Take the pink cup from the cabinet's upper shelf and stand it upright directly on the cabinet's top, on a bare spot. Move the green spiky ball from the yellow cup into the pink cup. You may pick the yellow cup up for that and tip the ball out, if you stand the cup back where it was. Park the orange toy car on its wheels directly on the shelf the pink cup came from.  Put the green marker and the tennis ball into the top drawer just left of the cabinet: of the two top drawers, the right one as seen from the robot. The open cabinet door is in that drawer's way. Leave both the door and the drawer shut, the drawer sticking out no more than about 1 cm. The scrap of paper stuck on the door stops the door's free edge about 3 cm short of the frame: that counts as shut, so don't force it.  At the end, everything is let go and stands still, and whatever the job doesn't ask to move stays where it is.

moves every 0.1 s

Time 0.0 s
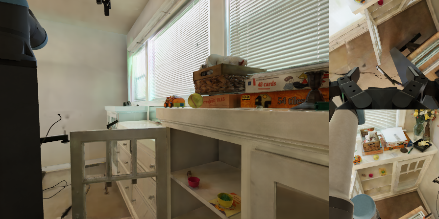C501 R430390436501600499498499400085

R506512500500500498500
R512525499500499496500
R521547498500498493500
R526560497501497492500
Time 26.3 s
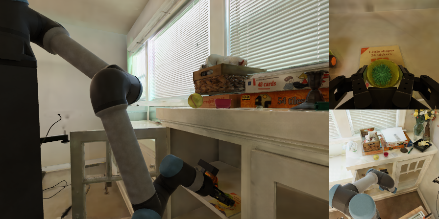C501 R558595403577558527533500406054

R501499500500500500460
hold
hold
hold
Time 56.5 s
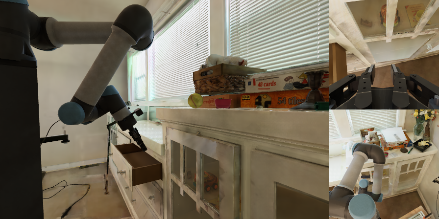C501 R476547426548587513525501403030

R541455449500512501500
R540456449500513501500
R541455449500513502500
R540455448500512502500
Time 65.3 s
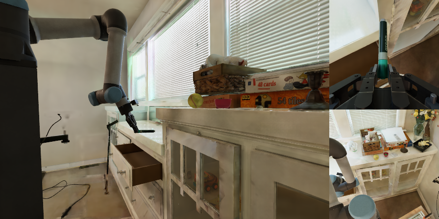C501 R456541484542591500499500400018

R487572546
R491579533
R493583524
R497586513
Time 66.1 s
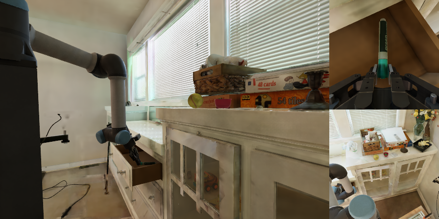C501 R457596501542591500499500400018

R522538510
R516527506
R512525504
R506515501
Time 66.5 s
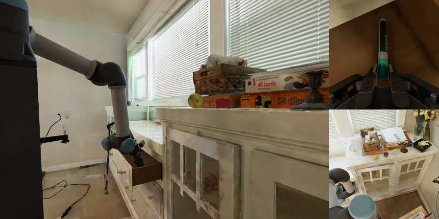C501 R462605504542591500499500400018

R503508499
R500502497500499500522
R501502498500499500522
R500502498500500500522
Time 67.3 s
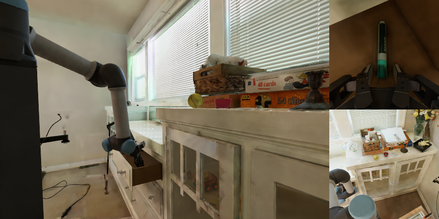C501 R463606504542591500500500400040

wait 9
R496487498
R491474497
R485450495
R484435495
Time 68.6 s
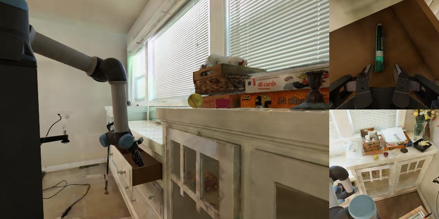C501 R459596502542591499500499400040

R487422493
R493420492
R500419488
R505420484
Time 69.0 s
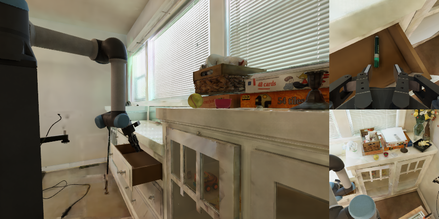C501 R456568497542591499501499400040

R510422478501499500505
R513424474501497500505
R515426468501496501512
R517428465500495501508
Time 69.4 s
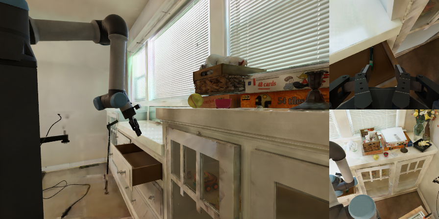C501 R460541487541591501504499400049

R517430463500495501515
R518431462500495501508
R518431460501495501515
R520432459501495501508
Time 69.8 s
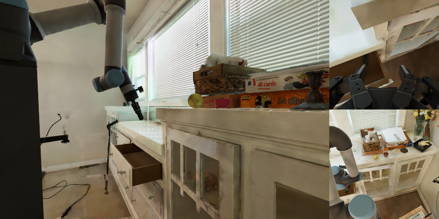C501 R467517473540592504511499401064

R524436457501495501516
R528439455500495501509
R534445452500496501517
R538449451500496501510
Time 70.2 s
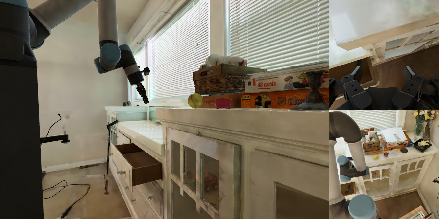C501 R477496456538592506516500401080

R544457449500497501509
R547462448500497501500
R552470448
R555475449501498500500
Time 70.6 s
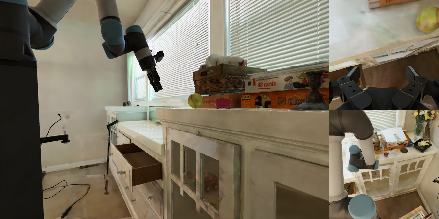C501 R495484438537593507520500402085

R559482450
R560486450
R555491456
R547495462
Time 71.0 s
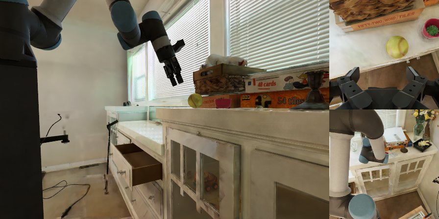C501 R516480420537593508521500402085

R534498474
R525498481
R512499491
R505499496
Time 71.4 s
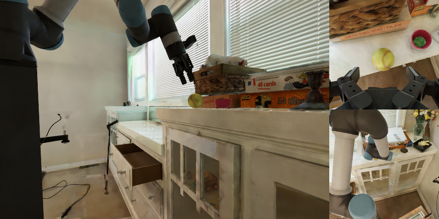C501 R524479414537593508521500402085

R499500500
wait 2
R505511501
R511523502
R514531503
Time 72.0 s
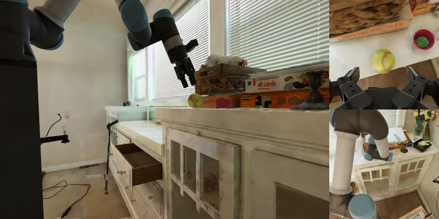C501 R526484414537593508521500402085

R513530503
R512528503
R511528503
R510525504
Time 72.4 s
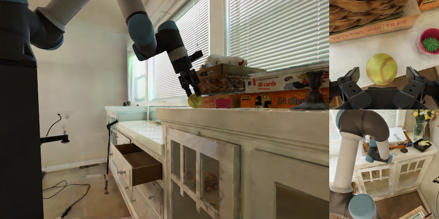C501 R530494415537593508521500402085

R508522504
R505512503
R502505502
hold
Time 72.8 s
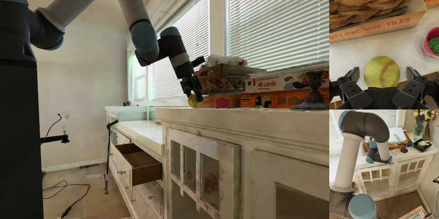C501 R532499415537593508521500402085

hold
R500500501499500500460
R500500501499500500460
R500500501500500500460
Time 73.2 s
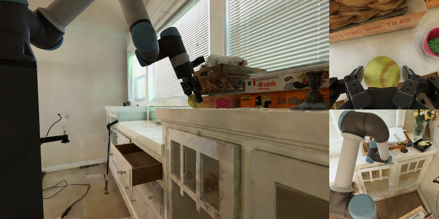C501 R532499416537593507521500402065

R500500501500500500460
R500501500500500500460
R499501499500500500460
R499500500500500500460
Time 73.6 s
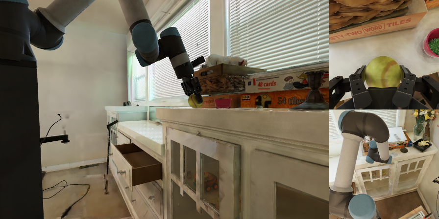C501 R532499416537593508521500402059

R499500500
hold
hold
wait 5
R493489499
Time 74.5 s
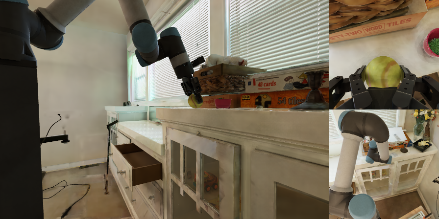C501 R532498416537593507521500402059

R487476499
R469467505
R457466511
R441476521
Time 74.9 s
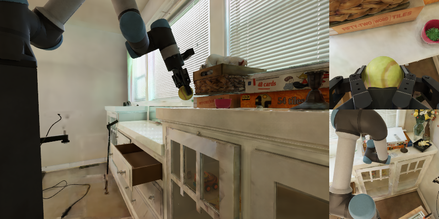C501 R520489418536593507521500402059

R436484527
R435496538
R439501544
R447511553
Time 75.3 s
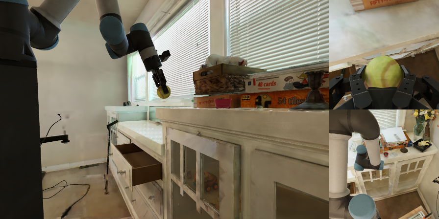C501 R496488432536593507520500402059

R451516557
R456522561
R458523561
R460527562
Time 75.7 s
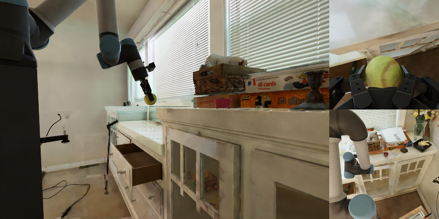C501 R480496453536593507521500402059

R462529562
R464533561
R467535561
R469540560
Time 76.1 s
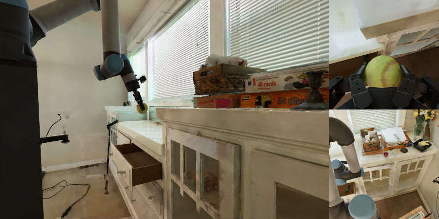C501 R467508475536593507521499402059

R471542559
R474547557
R476549557
R478552555
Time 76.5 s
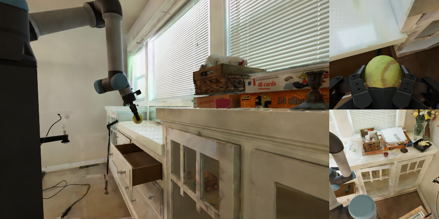C501 R457525496537593507521499402059

R479553553
R482557550
R484560549
R486563545
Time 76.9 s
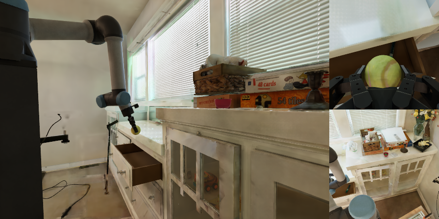C501 R450546513537593507521499402059

R488565542
R493570533
R496573527
R502575516
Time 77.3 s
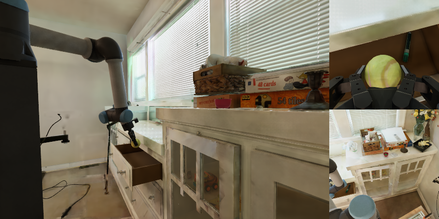C501 R448572525537593507521499402059

R505574510
R507565505
R506555504
R506541503
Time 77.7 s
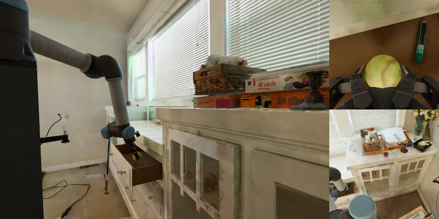C501 R450594527537593507521499402059

R505533502
R505525502
R504522502
R504513502
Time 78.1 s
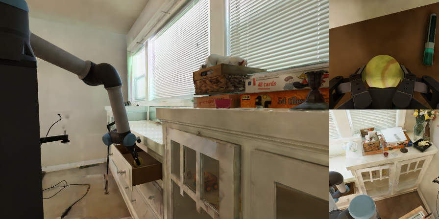C501 R451604528537593507521499402059

R502506501
R501500500501500500521
R501500500501500500521
R501500500501500500521
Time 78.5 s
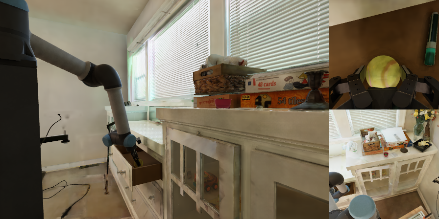C501 R451605528537593508521500402069

R501500501500500500517
R501500500500500500505
hold
hold
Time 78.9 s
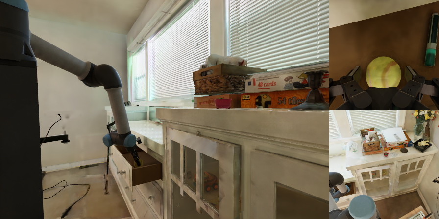C501 R452605528537593508521500402080

hold
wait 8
R496488499
R492475498
R486453498
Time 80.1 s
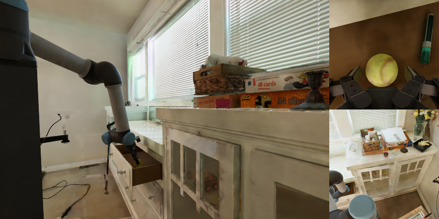C501 R450600526536593507521500402080

R483439499
R469436499501500499485
R458441499501500498485
R442457499501500497460
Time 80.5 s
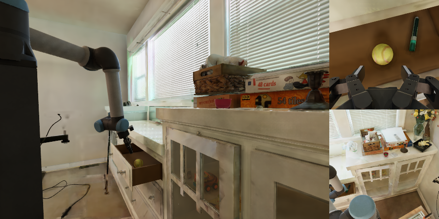C501 R437580524537593507520500402066

R434468499501500497469
R433482499501500497460
R438487499501499497460
R453504500501499497463
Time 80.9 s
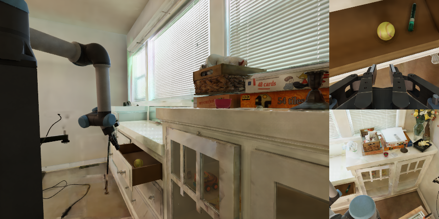C501 R414574523540591508521499402019

R465518501501500498475
R483535502501500499488
R491541502
R498537502
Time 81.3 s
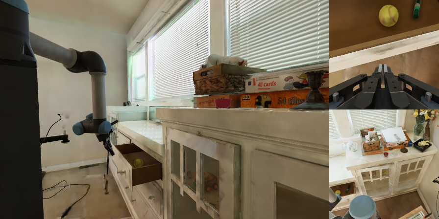C501 R407586523541591509521500402002

R499528502
R500513502
R500505502
hold
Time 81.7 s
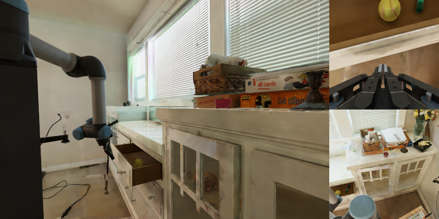C501 R407591523541591509521500402002

R500499502
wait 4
R507499505
R513499508
R521499511500502498499
R523500511501503496499
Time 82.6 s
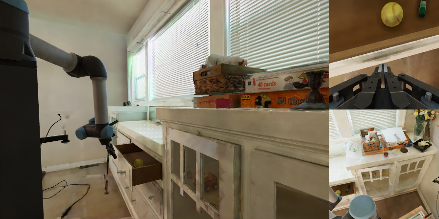C501 R412591526543590509520500402002

R534500516502506491499
R500500500500500500499
R500500500
R482499490499498504499
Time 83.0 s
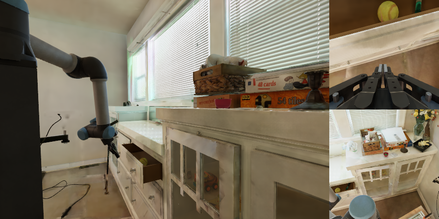C501 R413591527545589508519500402002

R488500491499499503499
R498499499
hold
hold
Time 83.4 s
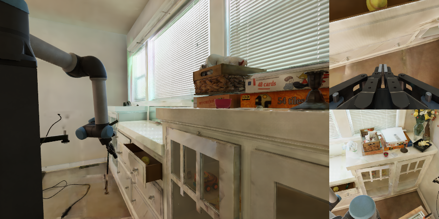C501 R411591526544590508519499402002

hold
hold
hold
hold
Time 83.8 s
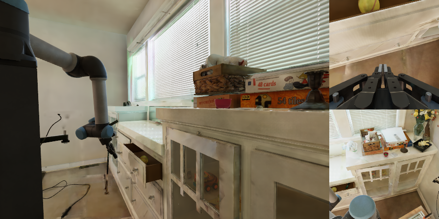C501 R411591526544590508519499402002

hold
hold
hold
hold
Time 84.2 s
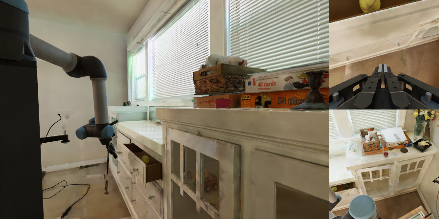C501 R411591526544590508519500402002

hold
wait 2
R510500505501503493499
R520500509501507486499
R531501514502511479499
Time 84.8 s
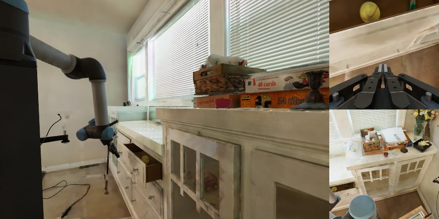C501 R416590528554584507514499401002

R534502514502513477499
R528503512502511481499
R520503507501509485499
R508503502500504493499
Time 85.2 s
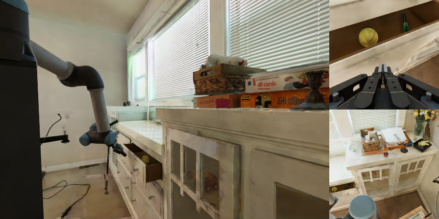C501 R427590533571570500500500400002

R502503499500501497499
R497504498
R498503499
R498503498
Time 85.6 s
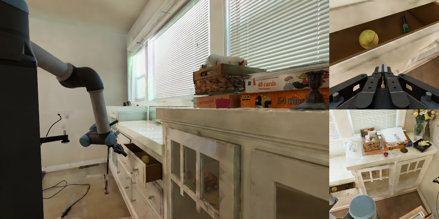C501 R427590533572569500500500400002

R498503497
R498502498
R499502499
hold
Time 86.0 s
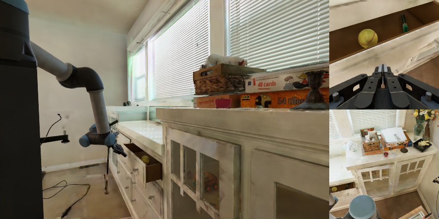C501 R427591533572569500500500400002

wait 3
R503500501
R506500503
R509500504
R509501504
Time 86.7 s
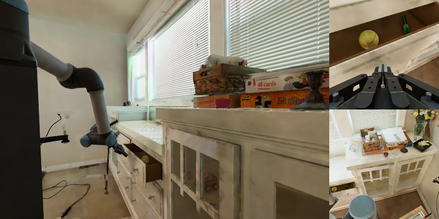C501 R428591534572569500501500400002

R514501506
R519501509
R526501512
R500500500
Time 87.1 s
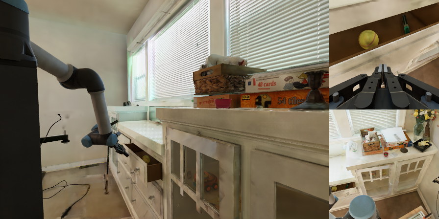C501 R432591535572569500501500400002

R500500500
R483499491
R504498504
R502499501
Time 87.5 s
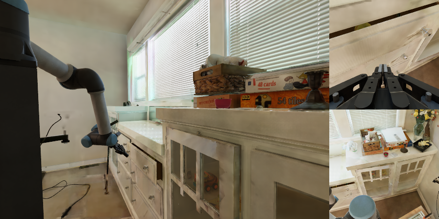C501 R429591534572569500501500400002

R502499501
R501499501
hold
hold
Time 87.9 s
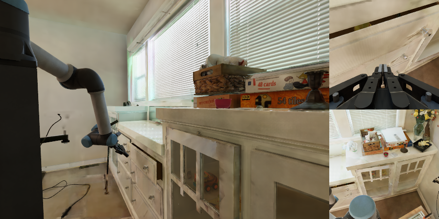C501 R430591534572569500501500400002

hold
hold
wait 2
R511499506
R522499511
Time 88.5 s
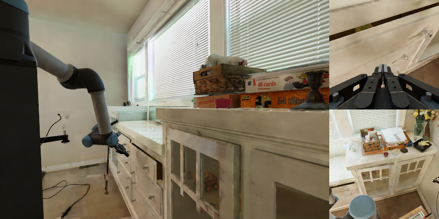C501 R432591536572569500501500400002

R531499515
R531501514
R524502510
R516503505
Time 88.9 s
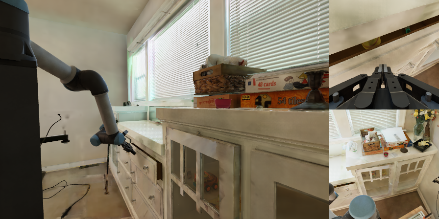C501 R442590541572569501500501400002

R509504501
R507504500
R506505500
R505504500
